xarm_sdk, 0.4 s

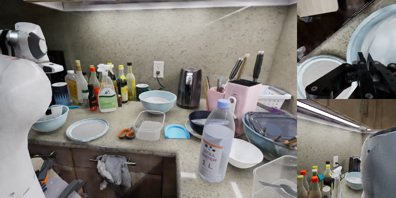R 230 355 110, -3 -3 -100, 17 98 -4, 6. Camera -10 -354 400, 76 54 -36, 58 -81 0
arm.set_servo_cartesian([229.6, 354.8, 110.4, -177.8, -1.1, 170.3])
arm.set_gripper_position(58)

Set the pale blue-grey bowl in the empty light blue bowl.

arm.set_servo_cartesian([234.2, 350.6, 90.9, -177.4, 0.1, 170.4])
arm.set_gripper_position(3)
